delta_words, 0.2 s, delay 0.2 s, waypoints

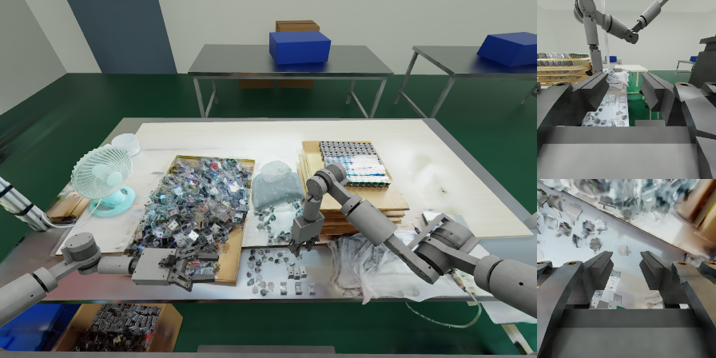R 133 793 424, 0 100 1, 90 -1 43, 38. L -151 641 288, 100 1 -2, -2 0 -100, 46. Base. Camera 851, 1 71 71, 100 -1 0

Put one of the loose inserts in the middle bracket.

R right 1 down 4 away 1 tipaway 0 open 1 L right 1 tipaway 0 open 1 B500500500
